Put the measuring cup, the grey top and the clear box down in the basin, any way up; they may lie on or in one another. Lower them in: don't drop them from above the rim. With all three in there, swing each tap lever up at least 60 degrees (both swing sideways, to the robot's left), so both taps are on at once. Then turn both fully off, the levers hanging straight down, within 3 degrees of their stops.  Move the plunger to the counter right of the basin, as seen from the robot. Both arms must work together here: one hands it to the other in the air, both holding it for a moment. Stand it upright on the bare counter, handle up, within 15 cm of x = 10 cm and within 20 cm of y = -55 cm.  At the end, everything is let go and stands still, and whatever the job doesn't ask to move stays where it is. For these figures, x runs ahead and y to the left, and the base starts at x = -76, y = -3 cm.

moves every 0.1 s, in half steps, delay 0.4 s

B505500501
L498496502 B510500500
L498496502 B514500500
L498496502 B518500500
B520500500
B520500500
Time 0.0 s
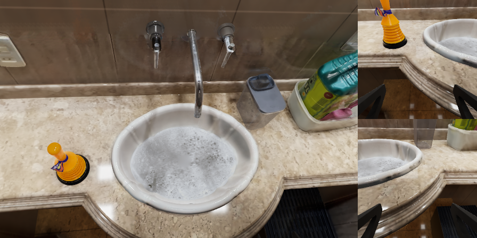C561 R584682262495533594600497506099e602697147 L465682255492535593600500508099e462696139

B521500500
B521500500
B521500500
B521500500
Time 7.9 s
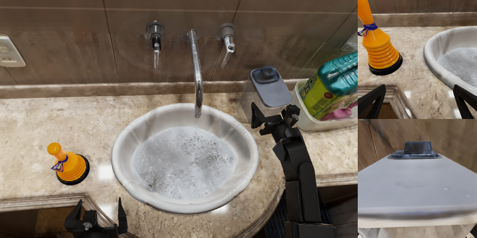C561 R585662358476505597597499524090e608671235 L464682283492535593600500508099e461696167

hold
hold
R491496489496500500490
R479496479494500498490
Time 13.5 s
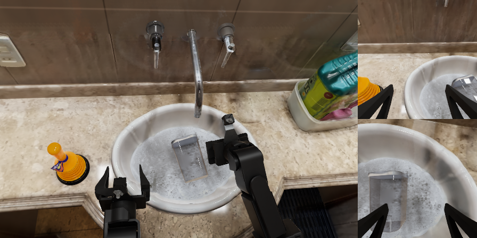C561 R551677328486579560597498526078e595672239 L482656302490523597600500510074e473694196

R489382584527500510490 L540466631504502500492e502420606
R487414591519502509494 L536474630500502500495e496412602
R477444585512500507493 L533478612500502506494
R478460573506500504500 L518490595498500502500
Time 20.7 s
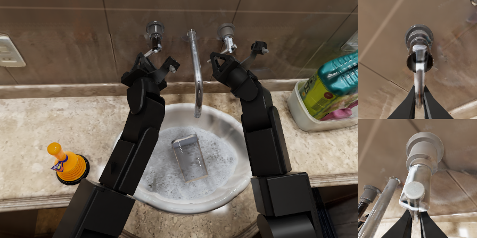C561 R536631373453521586572565523010e582641260 L488630368486506599574567507010e460639252

R524508499505500448500 L526500501505500448500
R522506499505500452500 L524498501505500452500
R516506499504500460500 L520496501504500462500
R512504499504500468500 L516494501502500468500
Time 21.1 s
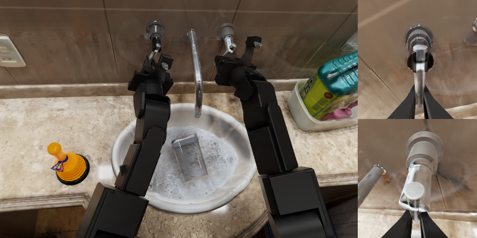C561 R541634373464535587592532525010e586636262 L492633368489509599594533507010e467645252

R512502499501498478500 L514494501501500478500
R514502499501498486500 L514492501503500488500
R512500499503500490500 L512492501502500494500
R510500501502500492500 L510492501e500492504
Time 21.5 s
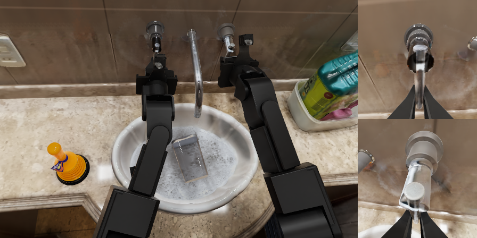C561 R544634374476542588597504525010e588632263 L496634369492509599600504508010e474647251

R510502501502500492500 L510492501e500492504
R510502501502500492490 L508492500502502500490
R510500499502500494490 L512492501
R510500499502502494504 L512492501
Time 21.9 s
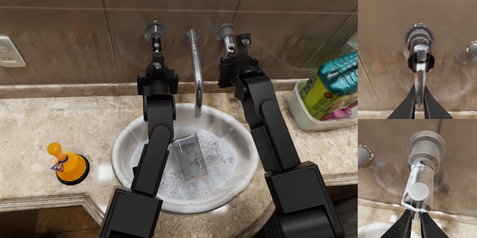C561 R545635373477543587597499526011e589631263 L497634369491509599600497509011e475648251

R508502500500502494500 L506492500
R506500500500500496490 L502492500
R504502500 L502492500
R506502500 L502496500
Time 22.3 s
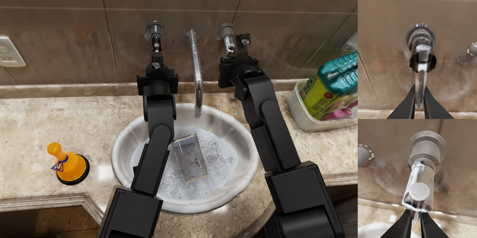C561 R545635373477543587597498526011e589631263 L497634369491509599599496509011e475647252

R504502500 L500494500
R504502500 L500494500
L500496500
L500496500
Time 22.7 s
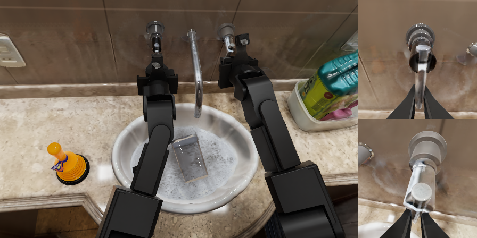C561 R545635373478543588596496526012e589631263 L497634369491509599600496509011e475647252

L500496500
L500496500
L500496500
L500496500
L500496500
R502500500500500500531 L500496500500500500531
R502500500500500500531 L500496500500500500531
R498498500500500504525 L500498500500500500525
R484498497500498504506 L498520498496500502506
R482498497 L498526498
R488496499 L498524498
R488498497 L500518498
R491496491 L499508484498498502505
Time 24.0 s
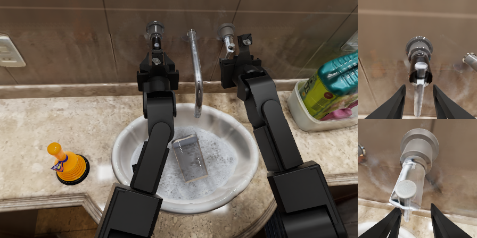C561 R547635374480544588597494525041e590631263 L497629369492507599600496508040e475646252

R495492486 L500500470500498502505
R500480468502498504506 L504494430502502504513
R509484452502500506506 L494490399503502508511
R520486431502498506509 L470496378508502506514
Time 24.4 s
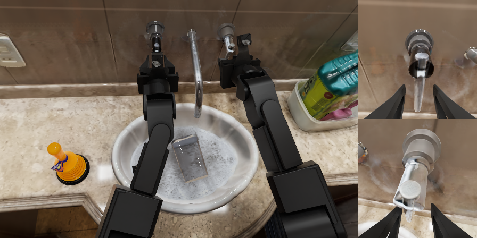C561 R547635374480544588597494525041e590631263 L497632369491509599600496509041e474648251

R525478417502494504506 L456506371508502504509
R520476407506488504506 L446514372510500503512
R518484403506482504500 L442522376508500502508
R522504399504478502505 L439530380506502502511e424560399
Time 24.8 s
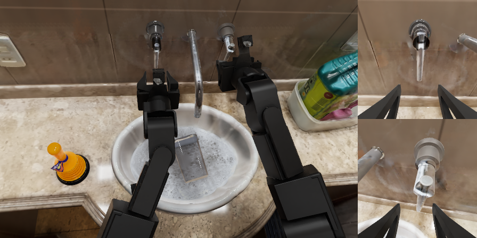C561 R545631366478544587597497526047e593636261 L497635354491512599600498509056e470659243

R528512402504480502500 L431530381508500502508
R528516402504478502500 L429536383506502500510
R524516401504476500500 L431540385504502498507
R528520402504478498500e554550435 L423542387502498500510
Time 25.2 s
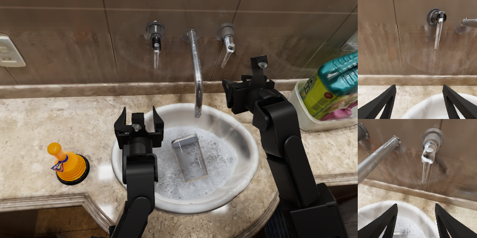C561 R548629349468544584593500535054e604647254 L486642330491510599600500509070e458675225

R528522402502478498500e552546433 L421544391502500500507
R524524401502476500500 L416550399502500500509
R530522406502478498500 L410556406502498502506
R531520418502482498505 L406566434500498502506
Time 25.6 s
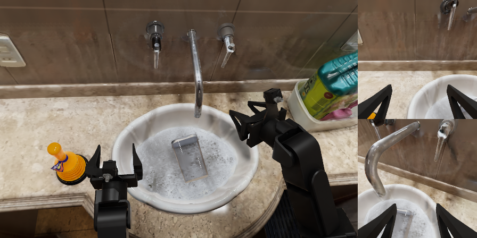C561 R551633330454543578586500551056e616657244 L473652308492508599600500509082e444684202

R525518425502484498505 L398576458
R518516441500486500500 L403572488
R517514451500490500500 L409568506496494504500
R514510469500494498500 L439550510e493494490
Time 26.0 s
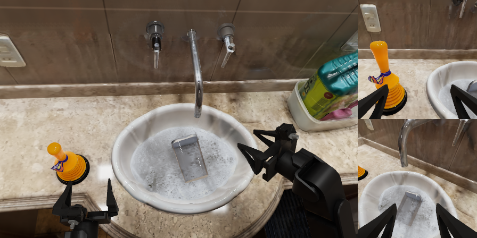C561 R555637311441543568576500565057e625664232 L457664289493506600600498507092e432684177

R511508477 L453538507494496502500
R509504489 L474520502
R506506494 L486510501
R506506496 L492502500
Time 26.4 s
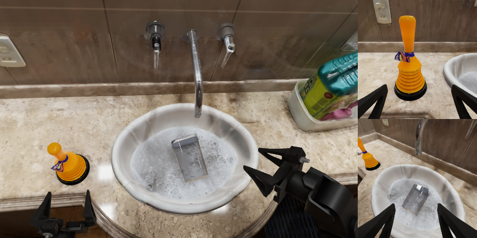C561 R557640300434543562569500573060e632666224 L443675287493505600600499507094e425680165

R506506496 L492502500
R506506496 L492500500
R506506496 L494500500
R506504498
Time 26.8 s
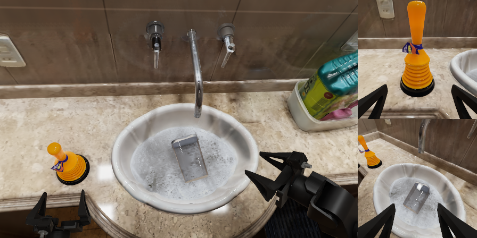C561 R558640298434542562568500573060e633666222 L439679287492507599600500508094e425680165

hold
hold
hold
hold
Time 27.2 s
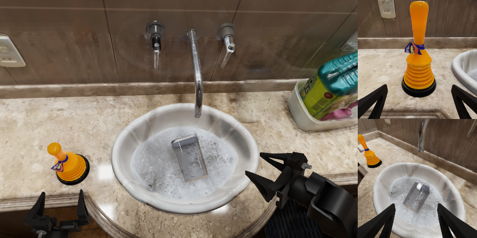C561 R558641298434543562568500573060e633666222 L438679287491507599600500509094e425679165

L499502518
L498502536
L495500576
L501498606
L502504602
L509514585
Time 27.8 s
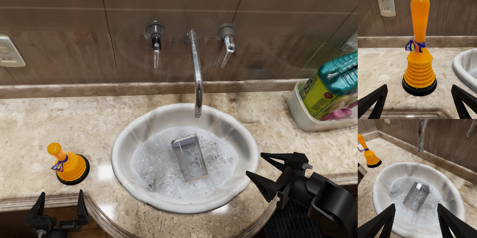C561 R559641298434543562568500573060e634666222 L437680288491508599600500509094e425679167

L513516555
L514514539
L517504521500502498460
L521500513502502498460
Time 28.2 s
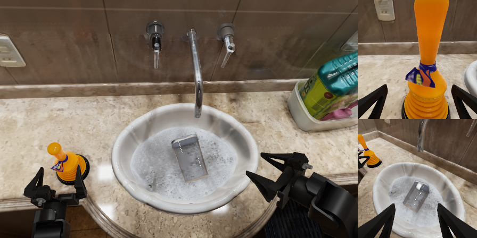C561 R559641298434543562568500573060e634666222 L434678306490506599600501510094e425679181

L522502507502502498465
L520502507500502500485
L520502507500502500485
L520502507500502500485
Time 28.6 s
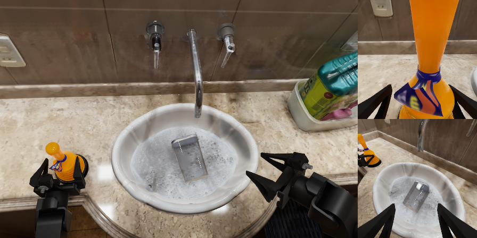C561 R559641298434543562568500573060e634666222 L433680311490507599600501510071e426678187

L522474501
L522446493
L523428487
L517416487508504500490
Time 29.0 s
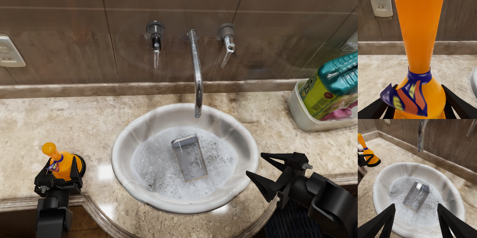C561 R559641298434543562568500573060e634666222 L434680311490507599599500510061e427679187

L507442490506502502490
L496460496508500502490
L486474497506498502490e498500498
L486478497
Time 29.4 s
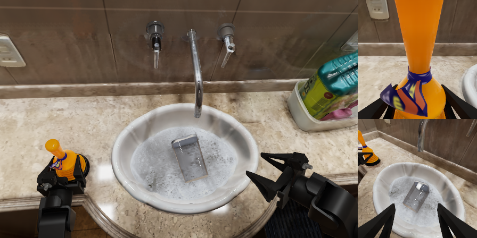C561 R559641298434543562568500573060e634666222 L437675311491510599600499510061e427679188

L486480497
L490482497
L494486498
L494490500
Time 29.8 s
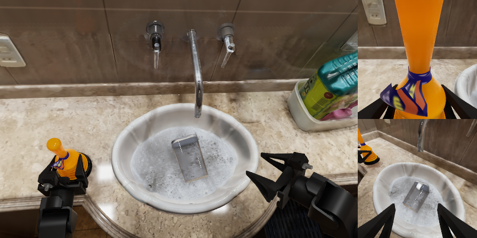C561 R559641298434543562568500573060e634666221 L440671310493509599600499508061e427679188

L496494500
L498496500
hold
hold
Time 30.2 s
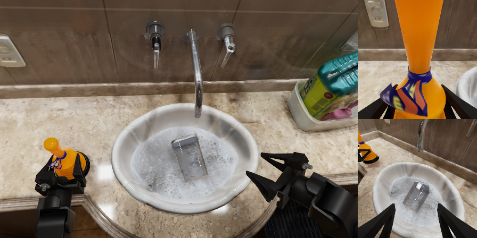C561 R559641298434543562568500573061e634666221 L439669310492508599600499508061e427679188

hold
L512498501500504500490
L526500500500508500490
L566498500500518500490
L600502502498526500490
L634504502498536500490
L646500503500538498490
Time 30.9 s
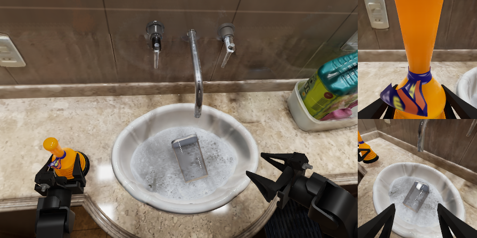C561 R559641298434543562568500573061e634666221 L439668310492507599600500508061e427679188

L654500504500540496490
L654500502500540494490
L650500501498538494490
L650502501498538496490
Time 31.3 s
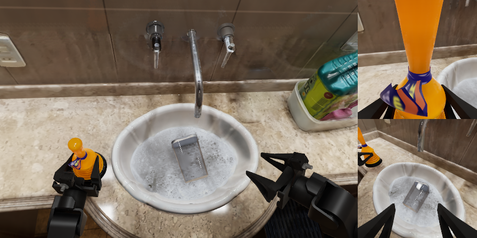C561 R559641298434543562568500573061e634666221 L456668310509508599599503490061e428679190

R486498501500496500500 L650504503498538496490
R472496502 L646508503496538496490e553508553
R435490508500490502500 L642510503494538496490e557506556
R401484512502482502500 L638508505494534496490
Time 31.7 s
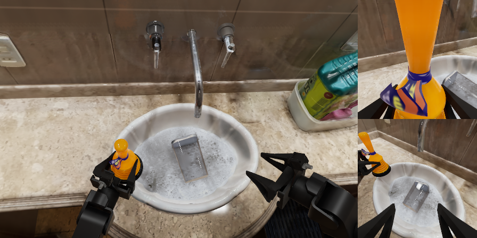C561 R559641298434543562568500573061e634666221 L480667310532507595595502468061e432680196

R390482525504482500500 L616508503496528498490
R400492536502488498500 L598508502496524498490
R411510543498492498500 L568512500496518498490
R421518545 L550508501496512496490
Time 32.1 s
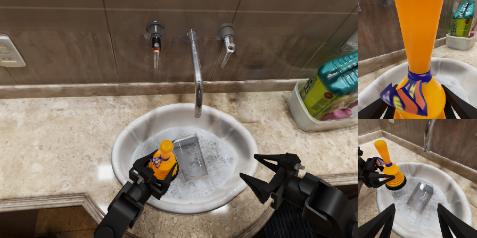C561 R552641297431543558565501576061e630667224 L511666310558507581581502442061e441680207

R441522547 L528508500496506498490
R449522543 L522508497496504498490
R460516538 L518504497496504498490
R466512532 L518504497
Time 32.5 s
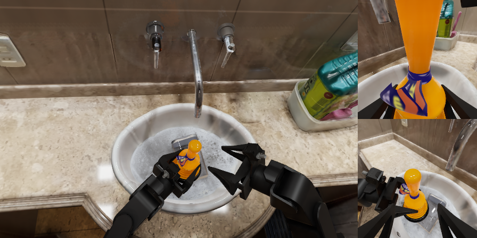C561 R534641302426542552558500582061e618666235 L525666310569507572572502431061e446679215

R475504523 L518502497
R481500519 L518504497
R487494515504500498460 L514504497
R491492511504500498460 L508502498
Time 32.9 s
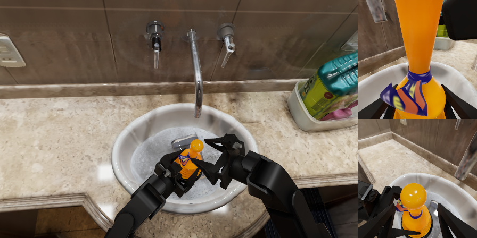C561 R526645307426543552558501582061e612666238 L526667310569508572572502431061e447679215

R493492510502500498468
R493494510502500498486
R493492510502500498486
R493492510502500498486
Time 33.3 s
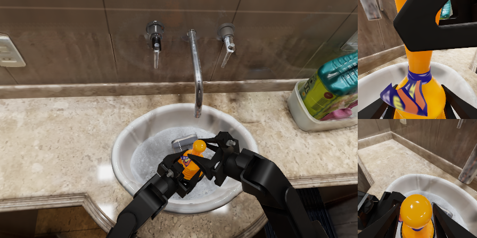C561 R523647309426543552558501582047e610666239 L528667310570508571571501430061e448679216

R494492508
R496494506 L502502496
R496496504 L502502496
R496496502 L504502496
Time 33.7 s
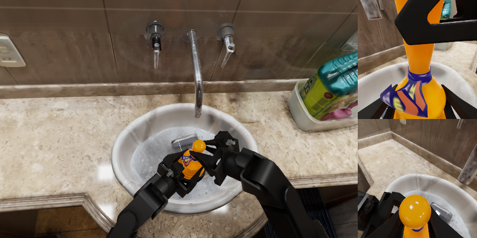C561 R523647310426543552557501582029e609666240 L528667310570508571571500430061e448679216

R498496502 L504502496
R498496502 L504502496
R498496502 L504502496
R498496502 L504502496
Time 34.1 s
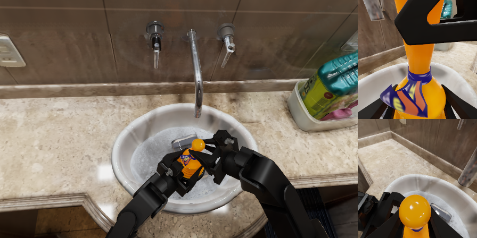C561 R523647310426543552557500582029e609665240 L528667311570508571572500430061e448679216

R498496500 L504500496
R498498500 L504500496
L504500496
L504500494
L504500496
L504500496
L504500496500502500534
L504500496500502500534
L502500498500500500526
L494498502500498500507
R504502498 L494500504
R504502498 L494500504
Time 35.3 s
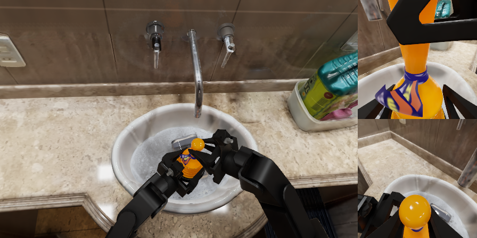C561 R522647311426543552558500582029e609665241 L529667310571508570570500429078e448679216

R504502498 L494500504
L483500491
L471498480
R516502503498504500490 L445496449
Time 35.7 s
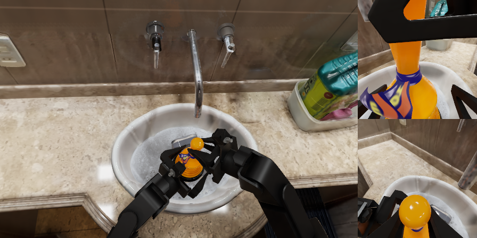C561 R522646311426543552557500582029e608665241 L529667310571508570570500429093e448679216

R530502506498506500490 L412496431500494502500
R569500512500514500490 L393488417496482506500
R605494520500522500490 L393476416492472508500
R631498522500526500490 L414462425496472508500
R637502520500526502490 L432462440495474510500
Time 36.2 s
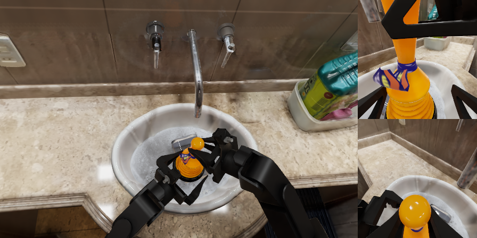C561 R523646311427543553558500581029e610665240 L524666303571508570570499429094e444680210

R639504521498528502490 L454470463500482508500
R639502523498528502490 L469476476502488506500
R637500523500526502490 L479492491500492506500
R641502525498528502490 L486494497
